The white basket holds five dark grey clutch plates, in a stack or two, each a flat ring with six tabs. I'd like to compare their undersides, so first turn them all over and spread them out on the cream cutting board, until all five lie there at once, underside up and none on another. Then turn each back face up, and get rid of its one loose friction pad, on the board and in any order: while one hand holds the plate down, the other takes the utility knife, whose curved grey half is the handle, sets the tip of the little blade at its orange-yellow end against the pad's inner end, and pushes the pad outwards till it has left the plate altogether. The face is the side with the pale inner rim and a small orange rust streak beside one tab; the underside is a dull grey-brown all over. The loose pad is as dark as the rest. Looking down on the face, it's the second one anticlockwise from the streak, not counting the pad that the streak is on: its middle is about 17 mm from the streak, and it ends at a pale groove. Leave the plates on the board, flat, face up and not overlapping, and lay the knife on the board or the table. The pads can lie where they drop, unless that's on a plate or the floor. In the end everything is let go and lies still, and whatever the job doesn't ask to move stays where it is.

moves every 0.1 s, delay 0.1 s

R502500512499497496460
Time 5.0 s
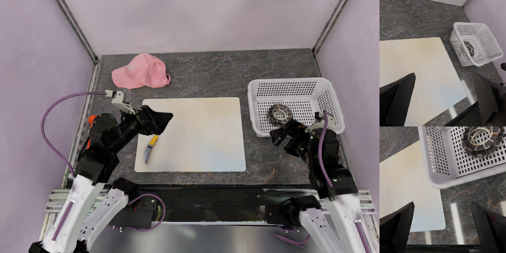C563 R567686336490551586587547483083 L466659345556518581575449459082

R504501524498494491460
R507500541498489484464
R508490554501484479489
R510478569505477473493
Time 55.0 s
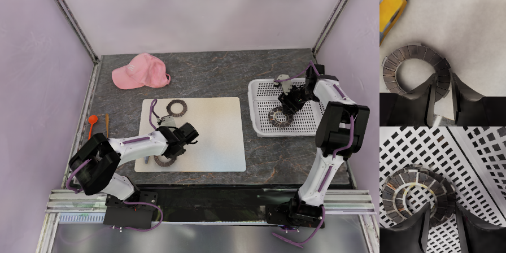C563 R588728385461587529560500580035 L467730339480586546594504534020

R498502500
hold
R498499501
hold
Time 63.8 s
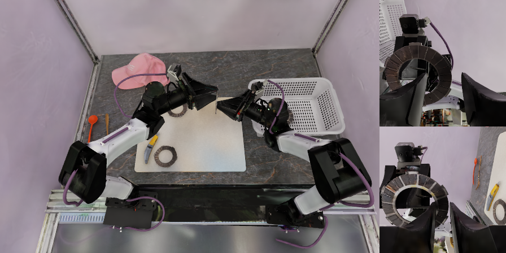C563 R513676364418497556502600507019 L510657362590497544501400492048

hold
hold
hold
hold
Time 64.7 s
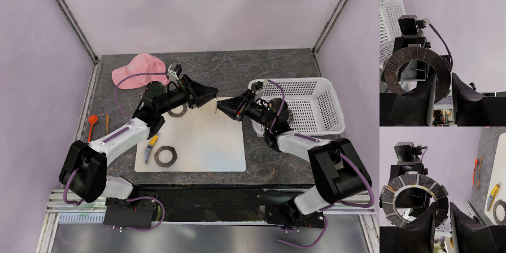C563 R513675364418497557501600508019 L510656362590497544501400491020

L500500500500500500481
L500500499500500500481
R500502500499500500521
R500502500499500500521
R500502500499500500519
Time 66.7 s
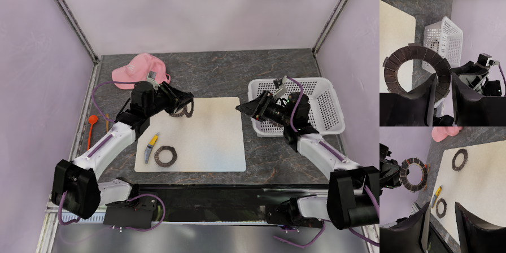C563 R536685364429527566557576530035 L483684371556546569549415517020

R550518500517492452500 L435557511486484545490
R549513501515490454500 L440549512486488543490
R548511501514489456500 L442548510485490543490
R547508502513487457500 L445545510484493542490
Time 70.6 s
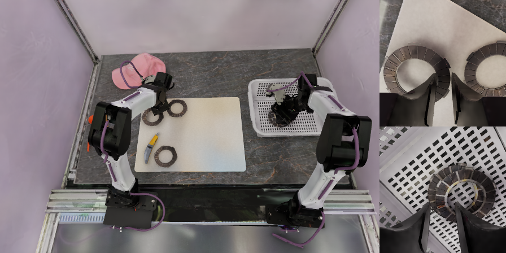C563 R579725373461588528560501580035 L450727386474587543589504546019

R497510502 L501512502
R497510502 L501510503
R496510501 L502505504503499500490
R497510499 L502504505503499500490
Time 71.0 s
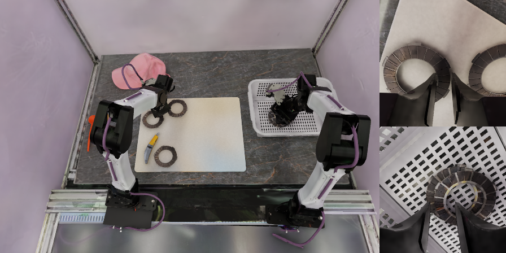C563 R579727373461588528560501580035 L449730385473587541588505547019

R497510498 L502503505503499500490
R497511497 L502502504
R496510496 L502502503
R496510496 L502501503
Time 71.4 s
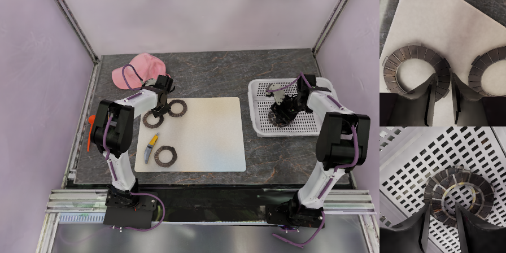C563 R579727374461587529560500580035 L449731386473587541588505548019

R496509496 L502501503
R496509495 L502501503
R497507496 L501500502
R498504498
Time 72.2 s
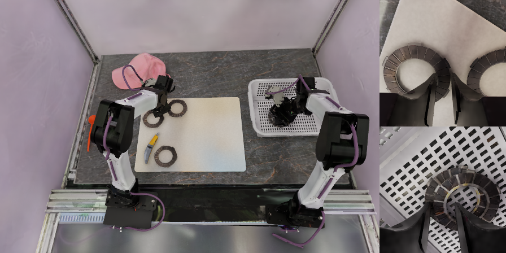C563 R579730373461587529560500580035 L449731387473586543588504548019

hold
R499500499500500500465 L500500500500500500518
R500500499500500500465 L500500500500501500518
R500500499500500500480 L500500500500500500516
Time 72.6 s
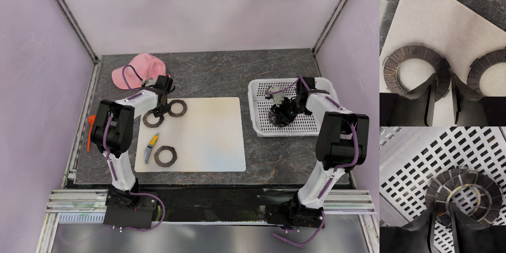C563 R578730373461587529560500580019 L449731387472586543587504548035

R500499499500500500482
R500499499500500500482
R500499499500500500482
hold
R500487499503500499490 L500492500
R500475500507500499490 L500485499
R500457500512500498490 L503476499500500498500
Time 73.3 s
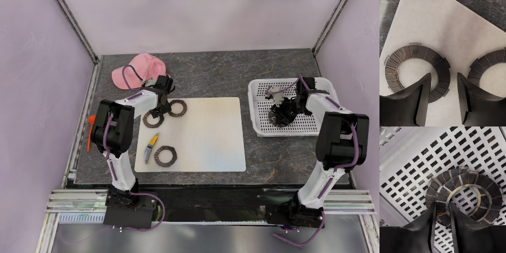C563 R578729372461587529560500580019 L449731386472586542587504548036

R500438504518500497490 L505466499501500495500
R500419508523501498490 L515454501506500487500
R498411508526503499490 L525445506512500479500
R492415506523508506490 L541438509518501467512
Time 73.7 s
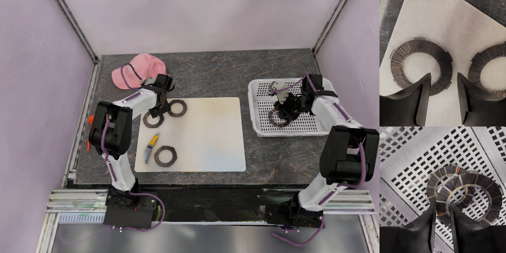C563 R578713373462582543560486579019 L450726385475587543587502548036

R486420505520512512490 L550439509521502459512
R477430506515518524490 L557442504523505451509
R470435508512521532490 L559441500523507447500
R463444506508521538490 L555439496523510447500
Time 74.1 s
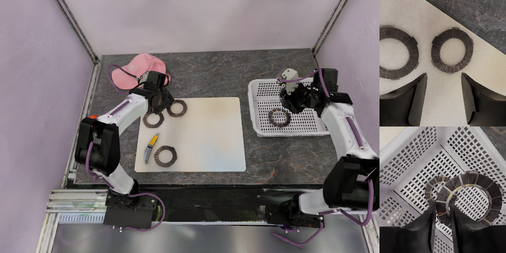C563 R574690373460566563574483565019 L463711385508580560580459544048

R459451504505519540490 L552433494524512449500
R458455502503516541490 L548429489525515451500
R459457501502514542490 L545427484526518453500
R460455501501512542490 L542425479526521455500
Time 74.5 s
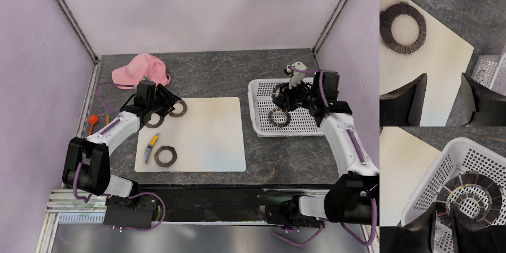C563 R563682371450551570585515550019 L474700380542557570557423529048

R460453500500510543490 L539424475527524457500
R460450499499507543490 L537426471527527460500
R461449498499505543490 L534429466527529463500
R462449496497503542490 L531442468523527469500
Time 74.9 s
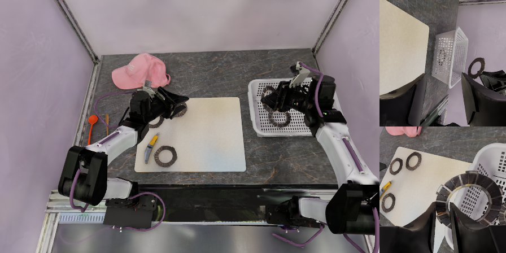C563 R552676369440535572576553538019 L484688373569524568527404506048

R463449495497502542490 L528457470519525474500
R464449494495499542490 L531477475512523481500
R465449493494498542490 L533488476507521486500
R466450493493496540490 L534493482505517490500
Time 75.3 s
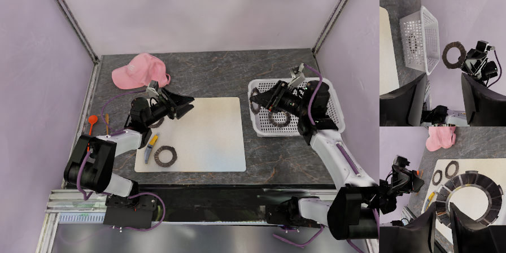C563 R541670366430520569550583527019 L492685369582504557508400496048

R467453493493495539490 L531495487504513493500
R469462496492496534490 L527491489505511495500
R471472499492497530490 L526486489506511496500
R470481502493498523490 L518479493508508496500
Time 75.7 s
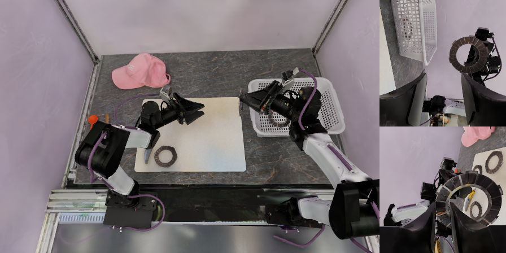C563 R532665363423506563522596516019 L500689365587504549505400500048

R469486504494499518490 L512478497508506496500
R470490506498500512490 L506481499507504496500
R472492508500502507490 L504483500507504497500
R475490506503501505490 L504483501507503497500
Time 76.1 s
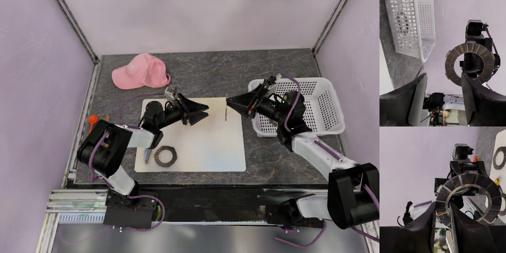C563 R520667361418503557506600504019 L503688363589503545504400498048

R477487504505501503490 L504484500507503497500
R486482506507502503490 L503485500506503497500
R494478508509503503490 L502491498504503498500
R500476511509505503490 L501496498502503499500
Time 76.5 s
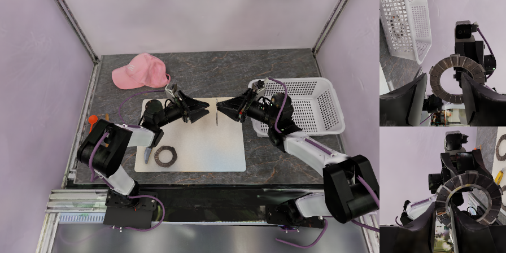C563 R513670359415505553505600499019 L504684364590498544501400493048

R501476512510505503490 L501500498
R501476512510505503490
R500476511510505503490
R500477510509504503490
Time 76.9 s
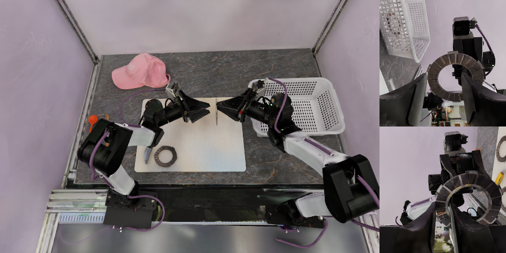C563 R513669360416503555505600501019 L504684363591497542501400492048

R500481507507503502490
R499488504504501501490
R499497501
hold
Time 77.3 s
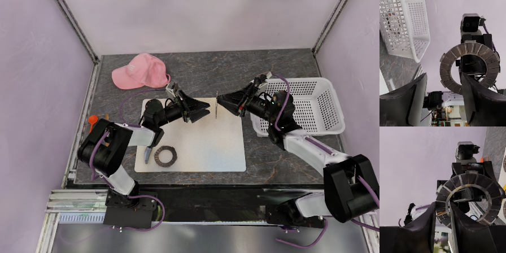C563 R513663362418498557503600508019 L504684363591497542501400492048

R500503499
R500503499
R500503499
R500503499
R500503499
R500503499
R500503499
R500503499
R500503500 L503499500
R500503500 L506498499499499499500
R500503500 L510498497
R500502500 L514498497498498499500
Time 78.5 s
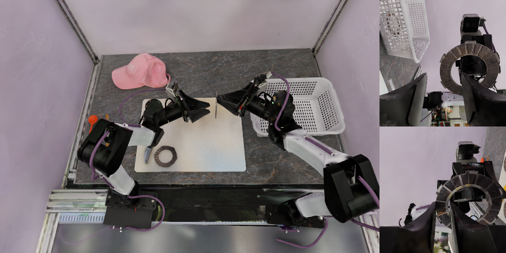C563 R513664362418498557503600507019 L505683364590497542500400492048

L515498497
L514498499
L511500502
L509502502
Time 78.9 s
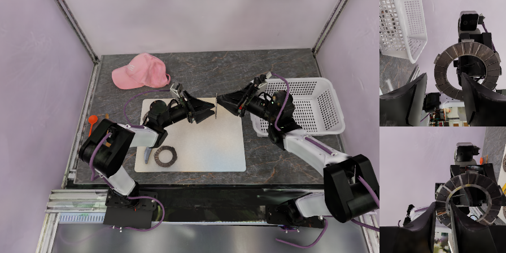C563 R513664362418499557503600507019 L509682362591496542499400492048

L506504502
L504504501
L503504501
L502503501
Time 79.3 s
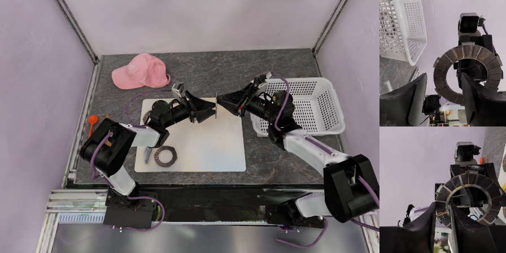C563 R513664362418499557503600507019 L510682362590496543499400492048

L502503500
L502503500
L501502500
hold
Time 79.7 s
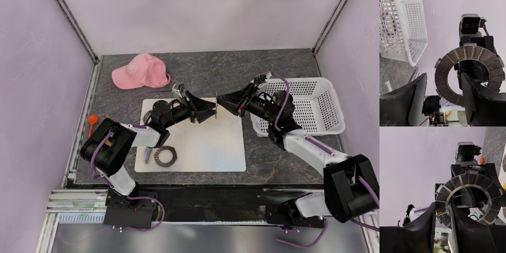C563 R513664362418499557503600507019 L510683363590497544500400493048

hold
hold
hold
hold
L500499500500500499460
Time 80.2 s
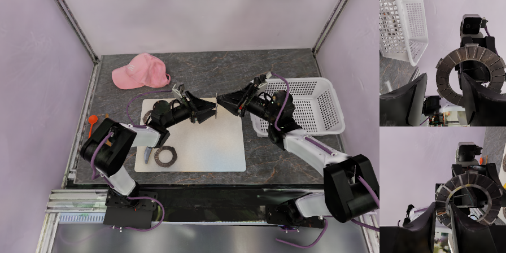C563 R513664362418499557503600507019 L510683363590497544500400494048

L500499500500500499460
L500499500500500499465
L500498499501500499482
L500498499501500499482
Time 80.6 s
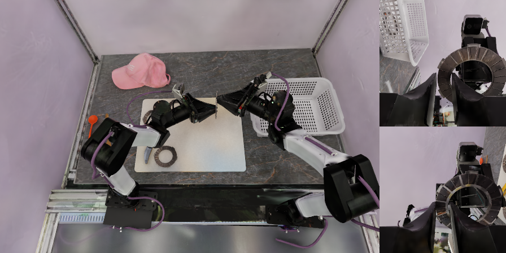C563 R513664362418499557503600507019 L511684363590498544500400494020

L500498499501500499482
R500500500500500500522 L500498499
R500500500500500500522 L500498499
R500500500500500501520 L500498499
L500498499
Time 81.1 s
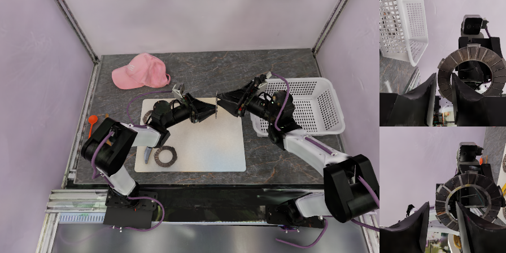C563 R513664362418499557503600507039 L511683363590497544500400494020

hold
hold
hold
R507502500500501499500 L493501499499500501490
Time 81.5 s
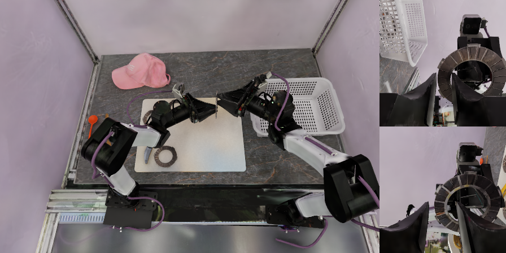C563 R513664362418498557503600508039 L511683363590497544499400494020

R514503500500502498500 L487502499498499502490
R525509503500506493500 L481511497494497507490
R533515504501509489500 L475520494489495511490
R546528508501514479500 L468538488481491522490
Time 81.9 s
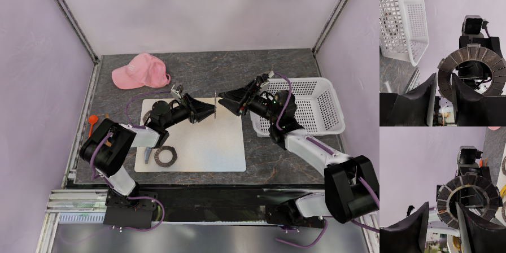C563 R516663363419498559505599509039 L509684363589499546501400496020

R553542511499518471500 L464556484475488530490
R560553514497522461500 L458572476471486541490
R565560514496524454500 L452584470469484549490
R569559512494523448500 L444586464471485556490
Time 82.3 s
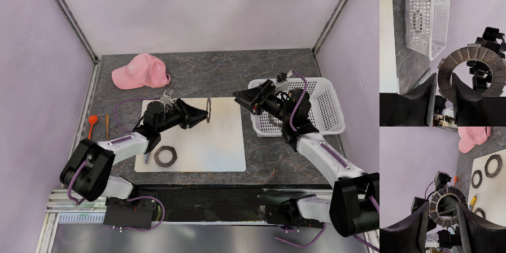C563 R531669367432513572529595510039 L500691359581525553522403513020

R573552510494521445500 L438579459474487560490
R573539509494517446500 L443555463482492558490
R571531507493514449500 L447535469489495554490
R568524506491511451500 L453523474494499550490
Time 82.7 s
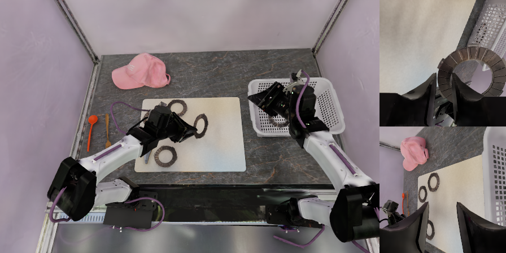C563 R548681372461540583570572498039 L488708350550569552561429536020

R565521506489509453500 L455517476496501548490
R559521508487507457500 L460516479498503547490
R555518509486506461500 L464516481499504547490
R547520509486504467500 L475517483500506541490
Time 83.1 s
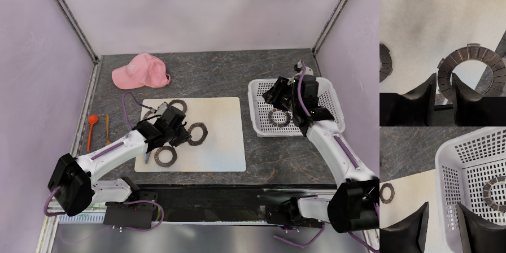C563 R563684377487555583592538489039 L483710345522583551584458534020

R540522509485503473500 L485515487502508536490
R530531507484502480500 L490518489502508529490
R523538506483502486500 L493522490502508524490
R517548502482501490500 L493525491501506519490
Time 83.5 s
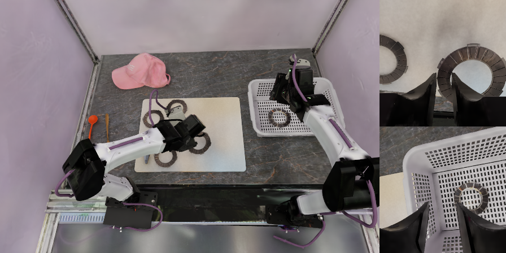C563 R571691383502565576598515484039 L484715341503586551596483524020

R513555498481501493500 L493526493500505515490
R512558495481501494500 L485526493499502514490
R511558494481501495500 L477527491497501514490
R510550494483501496500 L474521491497500513490
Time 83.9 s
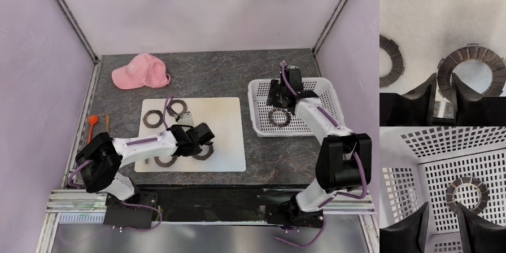C563 R572711384506578562598506483039 L486723338497586551598493518020

R510543494485502497500 L475515493498500511490
R510531496488502497500 L479508495499500509490
R509524496490502497500 L481506496499500509490
R510513496493502497500 L481506496499500509490
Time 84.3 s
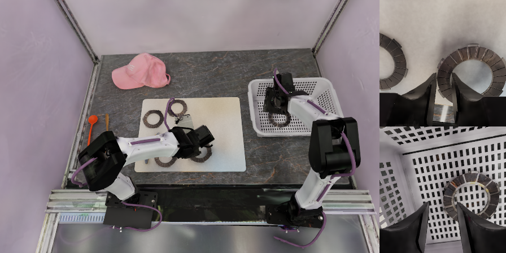C563 R572724384507585552598503482039 L485726337495587550598496518020

R510506494495501497500 L480506496499500509490
R509501494496501498500 L481506495498500508490
R509500494496501498500 L484505494498500507490
R509500494496501498500 L490502496498500505490
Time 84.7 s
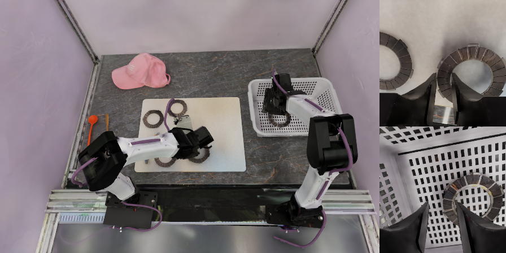C563 R573726384507586551598502482039 L481727337490586549598501518020

R509500494496501498500 L495500498
R508500495497501498500 L498500499
R506501495497501498500
R503501496 L502499501
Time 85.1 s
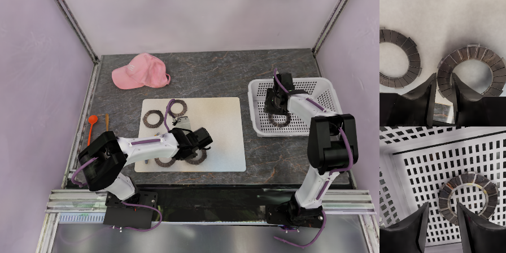C563 R574726383508587549598501481039 L480727336488587548598504518020

R501501498 L502499501
L502499501
L502499501
L502499501
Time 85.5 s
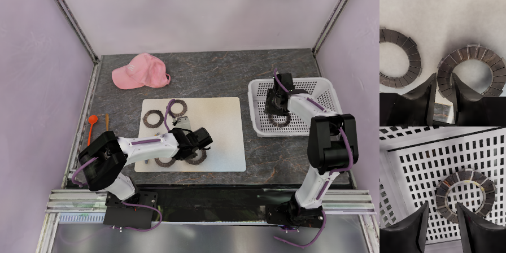C563 R575726382510587548598499481039 L480727336487587548598504518020

L502499501
L502499501
L502499501
R499504501 L501501501
R499507502 L501504501501500500490
R499510502 L500506501
R498512503 L500509501
R498510503 L500509501
R499510502 L499509501
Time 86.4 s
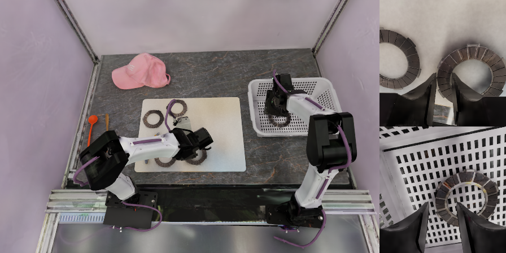C563 R575729382510588547598499481039 L480728336487587548598504518020

R500508500 L498508500
R500509499 L498507500
R499509497 L498505500
R499509496 L498505500
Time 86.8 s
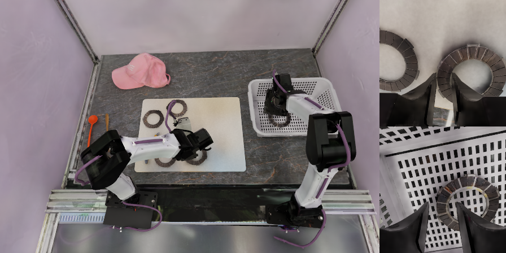C563 R575729384510587548598500481039 L480729336488587548598504518020

R499508495 L498504500
R499508495 L498504500
R500507495 L498503500
R500504497 L499502500
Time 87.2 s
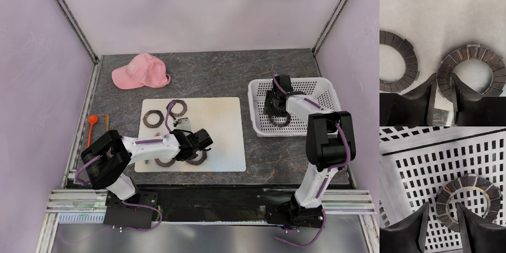C563 R575731382510587547598499481039 L480730336487586549598504518020

hold
hold
hold
hold
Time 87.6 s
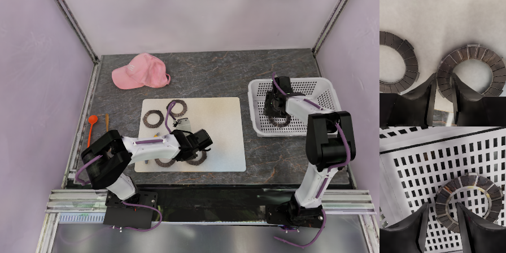C563 R575731382510587548598499481039 L480730336487586549598504519020

hold
R500500499500501500460 L499500499500500500518
R500500499500501500460 L499500499500500500518
R500500499500501500476 L499500500500500500516
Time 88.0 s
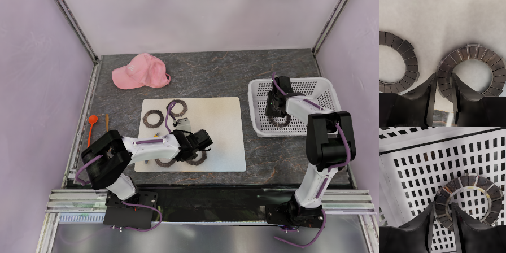C563 R575731383510587548598499481019 L480730336487586549598504519035

R500500499500501501482
R500500499500501501482
R500500499500500500482
hold
R499489499503500501490 L500492499
R500479499505500501490 L500484499
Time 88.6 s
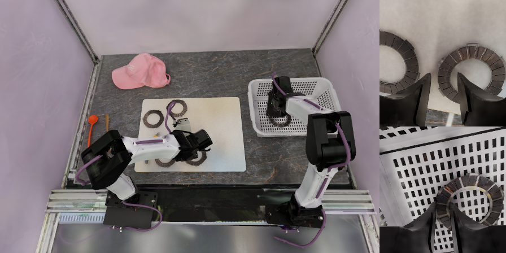C563 R575731383510587548598499481019 L480730336487586549598504519036

R500462500510500501490 L501475500500500498500
R499445503514500501490 L503465500499499496500
R497423507521500503490 L514456504498498486500
R496411510524500504490 L521454505496498479500
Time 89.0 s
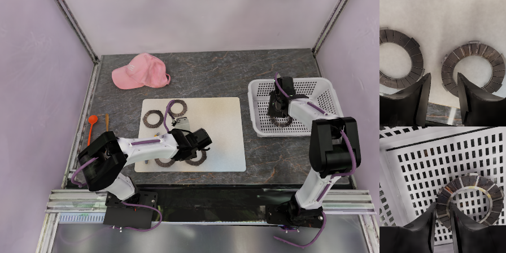C563 R575721382510582556598502480019 L480725336489586550598502519036

R488410508526500510490 L530454507493497467512
R480414507526499516490 L539454508492498458512
R467420505526498527490 L547448513493501448509
R457422506527496535490 L553442517496503441500
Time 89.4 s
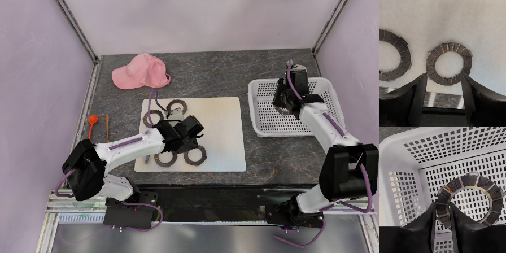C563 R572696382503566575596517480019 L485713341513588546592472526048

R450429501526493541490 L546440518500505440500
R448433497524491543490 L540438518503507442500
R448439490521488544490 L533431519509509443500
R449441487519486544490 L529424521514510444500
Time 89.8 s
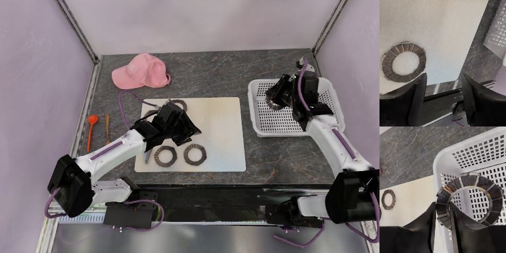C563 R562684380482551584586550488019 L491703347547574548571436528048

R449442483517484544490 L523421518519513447500
R450441481515482543490 L519417515524515449500
R451440478513479542490 L514422509527517454500
R451439475512477541490 L510426504530519458500
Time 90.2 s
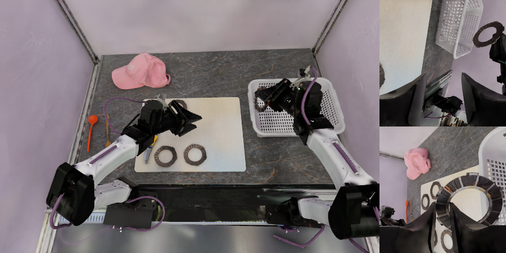C563 R548675374455530584555583500019 L494689356576535555533407515048

R452442473510475539490 L508445505526517467500
R453446471509475536490 L506461507522515473500
R453454474507476531490 L509476508517513480500
R456464479505478526490 L512486507513511485500
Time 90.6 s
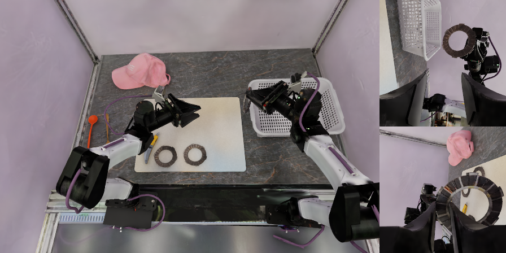C563 R538667368437511577526596507019 L495684361584511553512401501048

R456478486502481520490 L516491506509509490500
R457487489500484515490 L518491507507507493500
R459490492501487509490 L522485500507508494500
R463492495502491505490 L526479495508510494500
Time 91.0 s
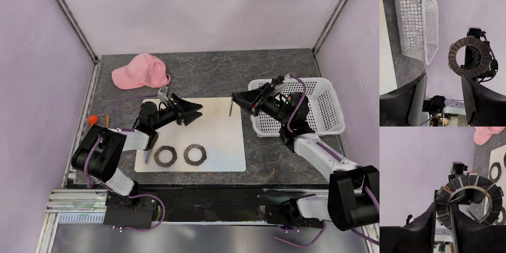C563 R523667364423502564505600503019 L498690365587506550506400501048

R468489496504492503490 L520476493509509494500
R471484496506493503490 L513477496508507495500
R480478499508495503490 L507479499507505495500
R488473501510497503490 L505480500506504495500
